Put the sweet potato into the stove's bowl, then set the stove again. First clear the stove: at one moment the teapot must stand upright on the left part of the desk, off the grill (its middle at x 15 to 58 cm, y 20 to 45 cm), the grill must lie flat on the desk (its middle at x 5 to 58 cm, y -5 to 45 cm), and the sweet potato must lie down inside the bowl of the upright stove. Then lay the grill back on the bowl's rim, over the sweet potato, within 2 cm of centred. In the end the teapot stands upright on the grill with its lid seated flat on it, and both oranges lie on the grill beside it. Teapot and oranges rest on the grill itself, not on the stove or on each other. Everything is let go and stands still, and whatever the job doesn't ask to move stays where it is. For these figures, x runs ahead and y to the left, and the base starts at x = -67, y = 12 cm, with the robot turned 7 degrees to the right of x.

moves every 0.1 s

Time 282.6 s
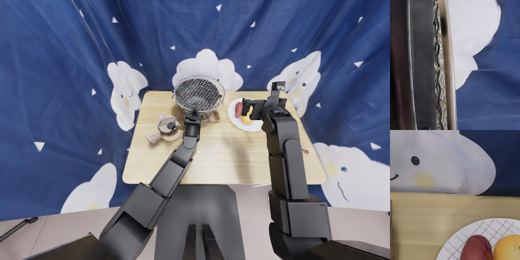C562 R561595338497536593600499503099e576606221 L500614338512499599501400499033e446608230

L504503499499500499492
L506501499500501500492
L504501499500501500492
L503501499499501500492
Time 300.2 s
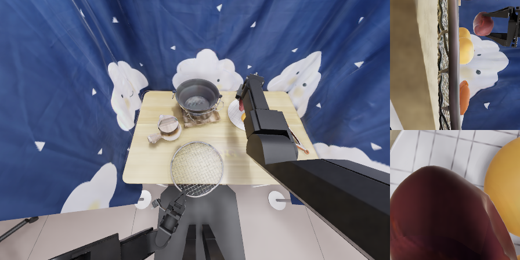C562 R568636369514596525589499455052e565590280 L489655257545499589500400499033e418600214

R498500499
hold
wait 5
R496485500505497498500
R492471499509495497500
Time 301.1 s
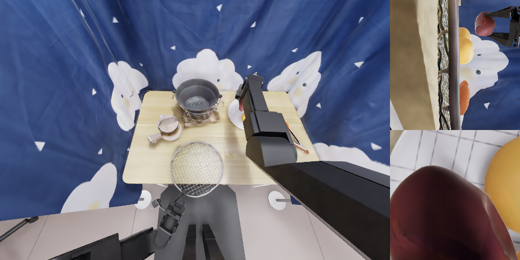C562 R568633369515595528590499456052e564591278 L489655257545499589500400499033e418600214

R486456499514492496500
R484445501517490495500
R478442501518489495500
R475444500517489495500
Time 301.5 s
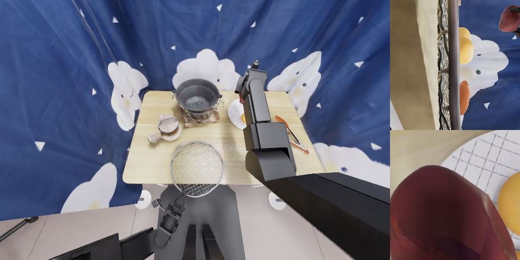C562 R561614368517585549595499469052e564596271 L489655257545499589500400499033e418600214

R463454499513486497500e503502494
R453462498510483498500e502499499
R456477499505483498500
R465489499500488500500
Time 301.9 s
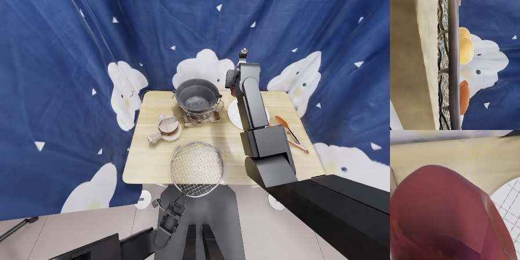C562 R545603367508579561599498490052e564596270 L489655257545499589500400499033e418600214

R465496500498489500500
R472496502499492501500
R471499501498492501500
R467498502498490501500e500492512
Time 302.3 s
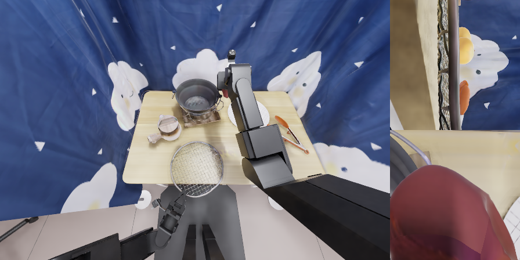C562 R535603366502580560600497501052e562596270 L489655257545499589500400499033e418600214

R460497503497488501500e499489516
R475495504499492499500
R478496505499493500500
R468499503497490500500
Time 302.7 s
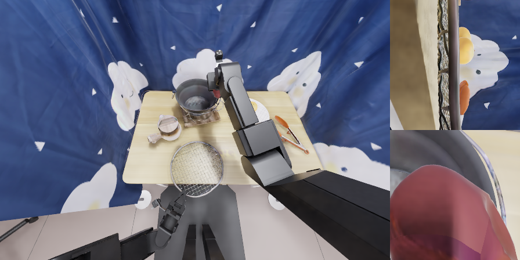C562 R523603365494582557599498514052e561594274 L489655257545499589500400499033e418600214

R458497503497488501500e494486519
R471495504498492501500e500487517
R482506506497494498500
R481518506494494498500
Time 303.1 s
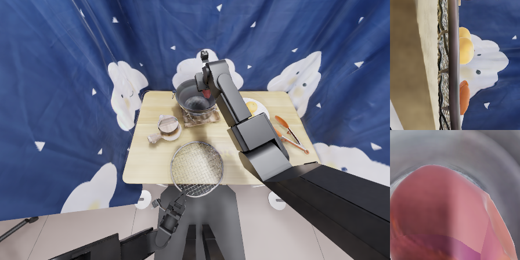C562 R510605365486584552596499528052e558591279 L489655257545499589500400499033e418600214

R477521505492493498500
R480525505492495499500e496485517
R492529508492499498500e500485517
R504531508492500495500
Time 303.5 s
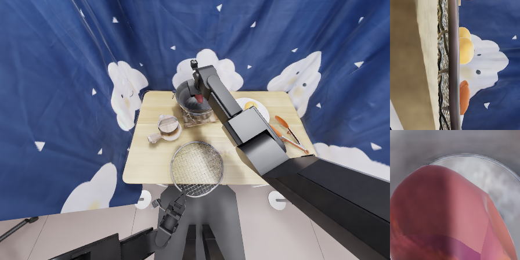C562 R502616366485589542594500534052e556587284 L489655257545499589500400499033e418600214

R507533507491501496500
R504529506493501497500
R500523505494500498500
R496516504494500500500e498486514
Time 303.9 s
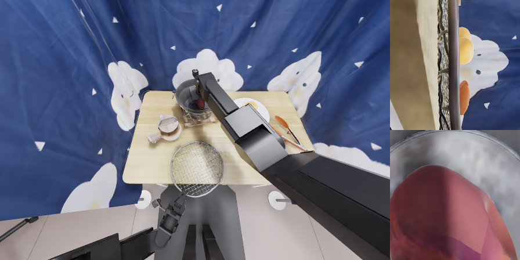C562 R503628366488593534594500533052e555585286 L489655257545499589500400499033e418600214

R498512505496500500500e500486513
R504508507
R505509504
R504508503
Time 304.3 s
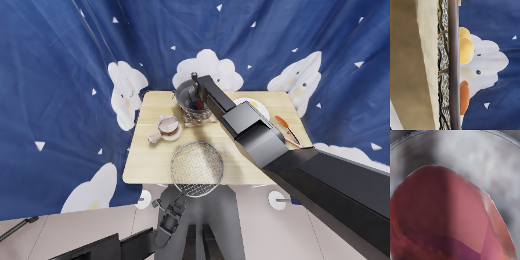C562 R503632367489594532594499533052e554583288 L489655257545499589500400499033e418600214

R502507503
R501506502
R500505502e502492507
R498505502e502491508
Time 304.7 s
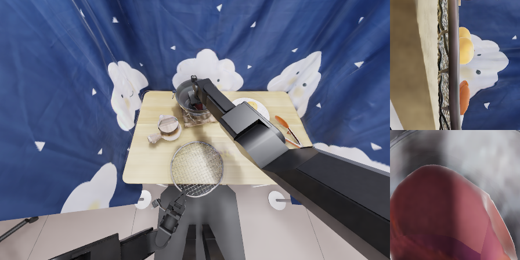C562 R502635366487594531594501534052e554583288 L489655257545499589501400499033e418600214

R505501505
R509499506
R508498505499502499522
R508498505499502499522
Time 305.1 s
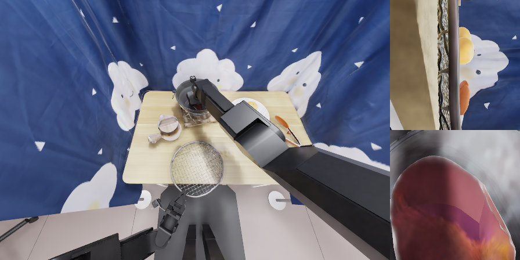C562 R502636367489594532594500534066e554582289 L489655257545499589500400499033e418600214

R507498505500501499513
R506498503
R504500501
hold
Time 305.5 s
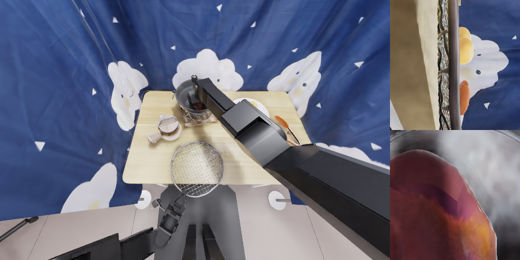C562 R503636368490594532594499534073e555581290 L489655257545499589501400499033e418600214

hold
R499498500
R499498500
hold
R499498500
R499498500
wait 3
R500484499504500502500
R501469497508501503500
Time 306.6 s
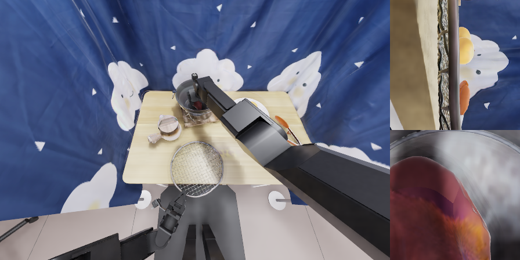C562 R503631369489593535595499532073e556581289 L489655257545499589501400499033e418600214

R501451496513501505500
R502450490514500505500
R515455485514502505500
R529461482513504505500
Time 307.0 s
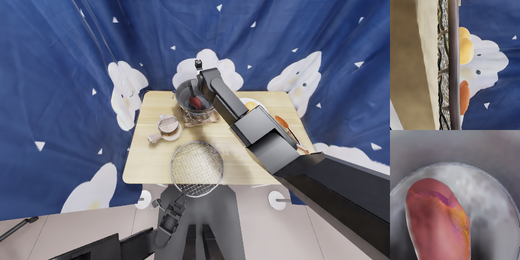C562 R506613366484584551595500530073e565586283 L489655257545499589501400499033e418600214

R544481476509505503509
R553494476506506501509e543514467
R556499476504507501509e543510466
R555499475504506501505
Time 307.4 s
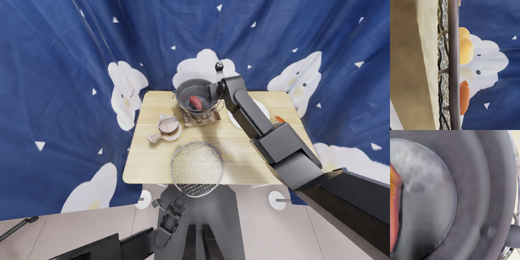C562 R527610357487580559597499523084e581591272 L489655257545499589501400499033e418600214

R552498475504506501507
R552499474504507501505
R553501475503507502507
R553504474502507501505
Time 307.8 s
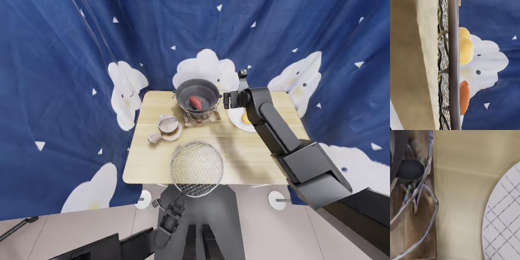C562 R544610350490577563599500515091e594593259 L489655257545499589501400499033e418600214

R554509475499507500505
R551515475496507500500
R551521477494508499500
R548526476491507499500
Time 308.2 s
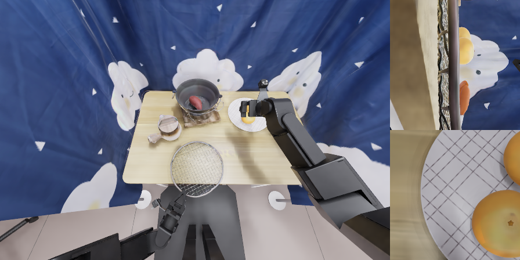C562 R566617340496581559600501505095e605591246 L489655257545499589501400499033e418600214

R540524480492506499500
R534522484493506499500
R520514490495504499500
R510508494497502499500
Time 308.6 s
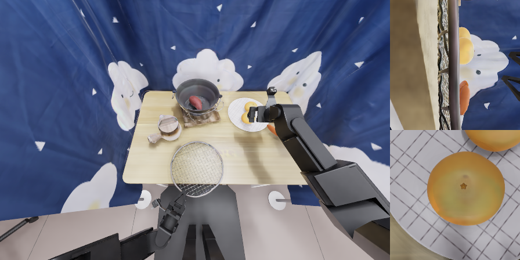C562 R575622336500584553600501500095e609590241 L489655257545499589501400499033e418600214

R506503497
R506503497
R505503497
R505503497
R503502497
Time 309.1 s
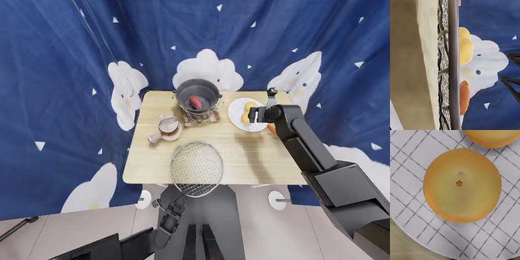C562 R576623336500585553600500499095e609590241 L489655257545499589501400499033e418600214

R503500499
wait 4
L500501501
L501503501
L501503501499500500495
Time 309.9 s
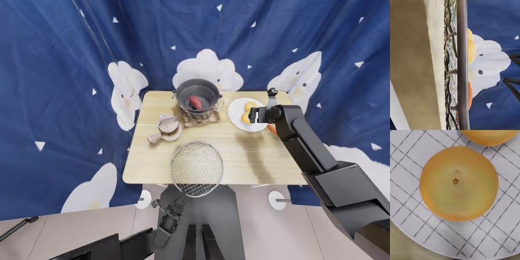C562 R576623336500585553600500499095e609590241 L488656256545500589501400500032e419600214

L503500502500500500495
L502498503500499499492
L503498503500500499492
L503498503501500499492
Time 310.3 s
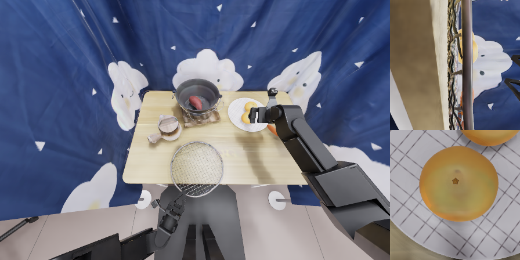C562 R576623336500585553600500499095e609590241 L488656256544500590501400500020e419600214

L503498503501500499492
L502499503500500500492
L500498503500500500493
L500497501500500500495
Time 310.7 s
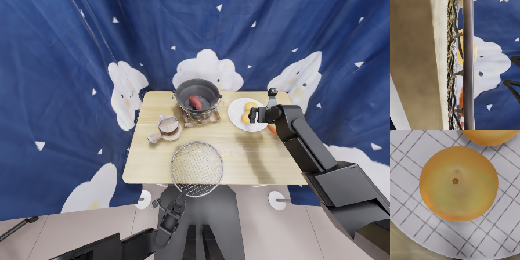C562 R576623336500585553600500499095e609590241 L489657257544500590501400500009e419601214

L500498500501500500495
L501497501501500499495
L500499500500500500495
L500499501500500500495
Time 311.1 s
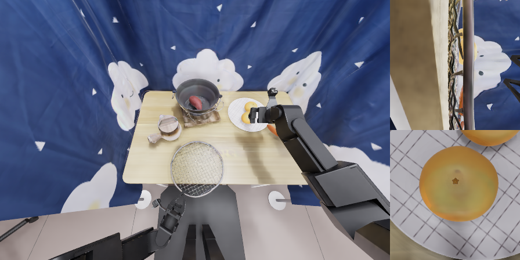C562 R576623336500585553600500499095e609590241 L489657257544500590501400500006e419600214

L500487501500500500506
L499476501
L498466498
L499468494
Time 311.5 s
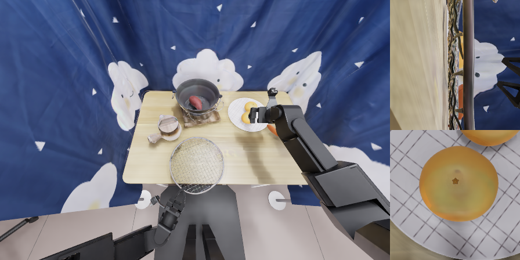C562 R576623336500585553600500499095e609590241 L489649259544500590503400498007e414598214

L501480491
L501489493
L500497494
L499498494
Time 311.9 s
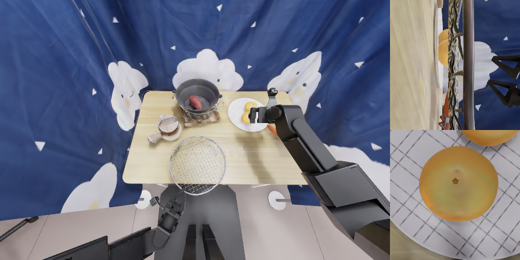C562 R576623336500585553600500499095e609590241 L489646259545499590501400498007e412597212

L499498494
L499498494
L498499494
L498500496
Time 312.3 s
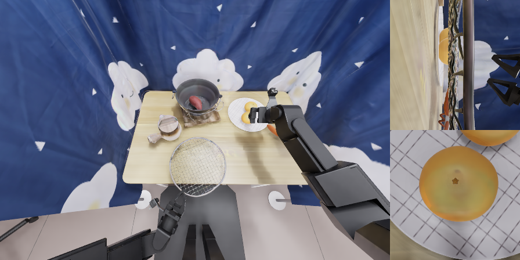C562 R576623336500585553600500499095e609590241 L489646257545500590501400499007e411596211

hold
hold
hold
L500483499
L500468499
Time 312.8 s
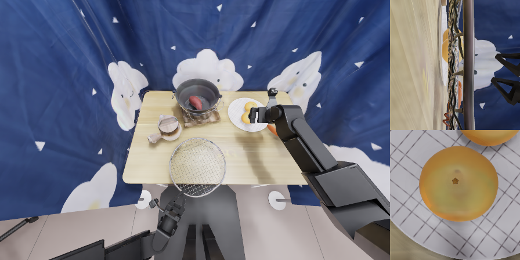C562 R576623336500585553600500499095e609590241 L489645257545502589503400500007e410596211

L500446500
L502436503501500497500
L504430510502498496500
L505431516502496496500
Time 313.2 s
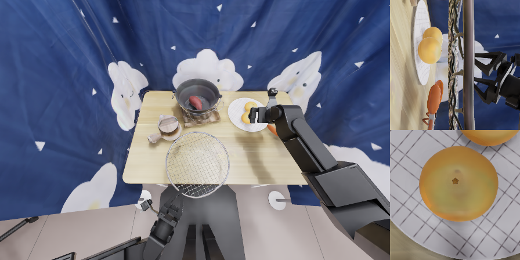C562 R576623336501585553600500499095e609590241 L489623257544503590505400501007e400588208

L510440531502493495500
L512449543502490495500
L513466546503490497500
L515473547505491495500
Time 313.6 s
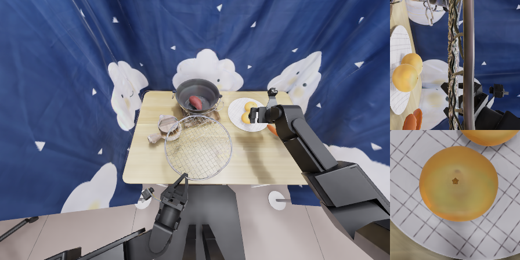C562 R576623336501585553600500499095e609590241 L493610270534504594503400503007e402589208

L512482545504491497500
L508488530504494499500
L509489530504494498500
L509493537502492500500
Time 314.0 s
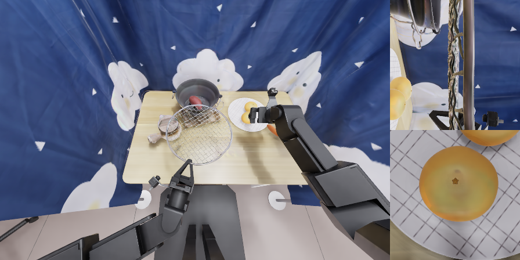C562 R576623336501585553600500499095e609590241 L496608281525503597502400502007e409595212

L512493546503490499500
L508493533504493499500
L507498530502494500500
L508500535500493501500
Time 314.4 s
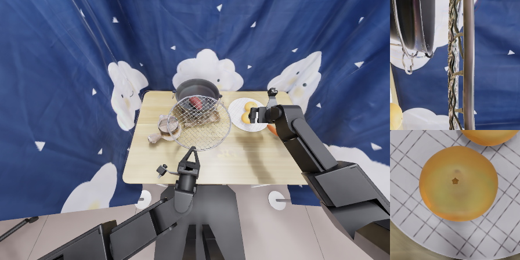C562 R576623336501585553600500499095e609590241 L499607291517501598501400501007e417600216

L512496545502491500500
L509492534503493499500
L508496531502494500500
L508500535501492501500
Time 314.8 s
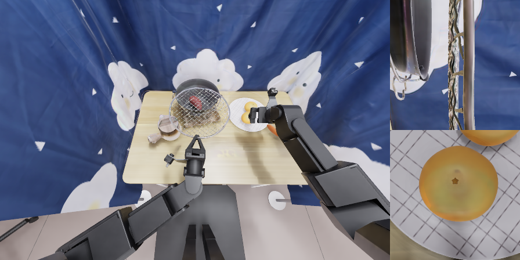C562 R576623336500585553600500499095e609590241 L502607304506501600501400501007e427604223

L511497545502491500500
L510493533502494499500
L507496531501494501500
L508499535500492501500
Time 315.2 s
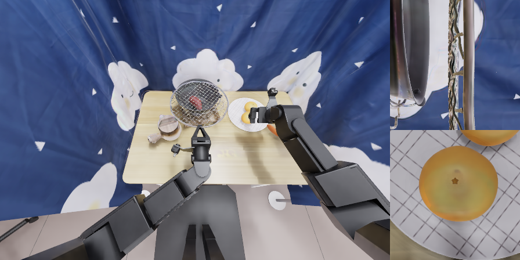C562 R576623336500585553600500499095e609590241 L505607315497501600501400501007e436606230

L512496545502491500500
L510492534502494500500
L507497530501495501500
L505502529500495500500
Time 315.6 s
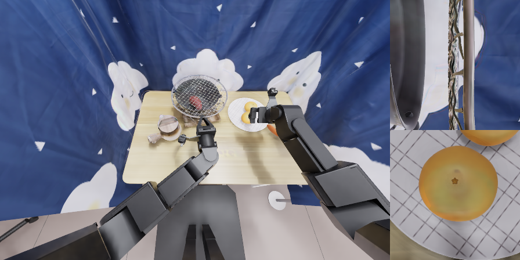C562 R576623336500585553600500499095e609590241 L508607327489501599501400501007e445607238

L506500532501495500500
L506494528502495500500e514494528
L504496520501497501500e508494523
L504498517
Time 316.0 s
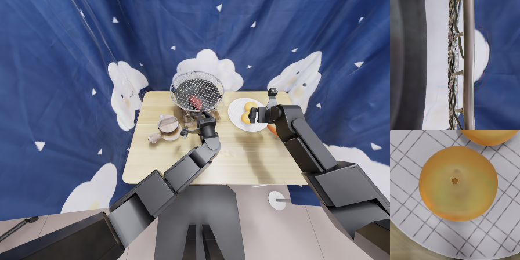C562 R576623336501585553600500499095e609590241 L507608335483501598501400501007e449606245

L504499513
L504499514
L503496515
L503495514
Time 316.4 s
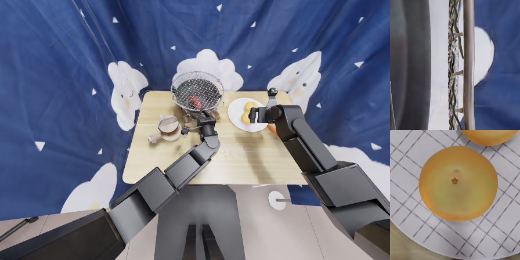C562 R576623336501585553600500499095e609590241 L508610337484500599502400501007e449605247

L503496513e502494517
L503497514e502494518
L503494513
L502495508
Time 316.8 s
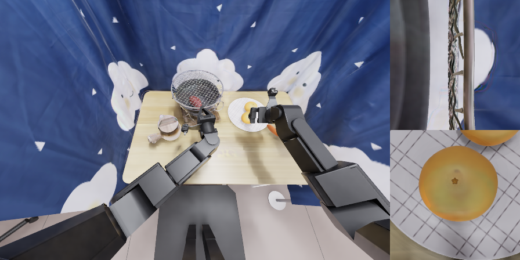C562 R576623335501585553600500499095e609590241 L507610340483500599501400500007e449604250

L502496505
L503495505
L503495505
L503495505
L502495505
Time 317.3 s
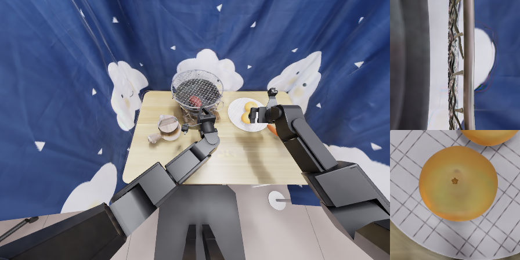C562 R576623335501585553600500499095e609590241 L508610341483500599501400500007e449604251

L501496503
L501498501
L501498500
L501498501
L501498501
L501498501
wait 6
L502502497
L503505494
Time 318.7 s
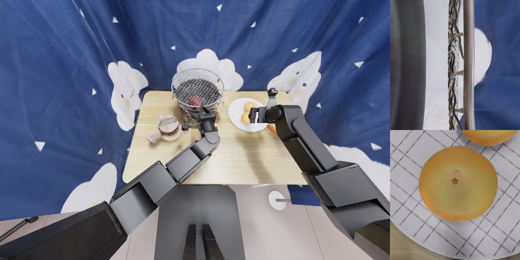C562 R576623335501585553600500499095e609590241 L508610341483499599501400499007e450604252

L504508493
L503509492
L501508492
L501509494
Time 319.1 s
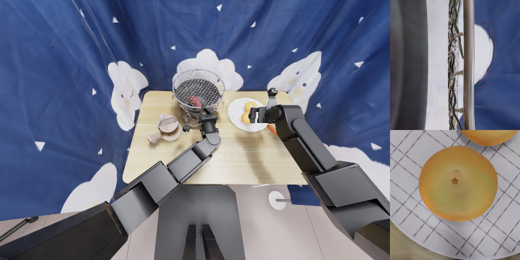C562 R576623335501585553600500499095e609590241 L509610341483498599500400498007e450604252

L500511494e499499501
L501514493e498498502
L500510495
L496504499500499501522
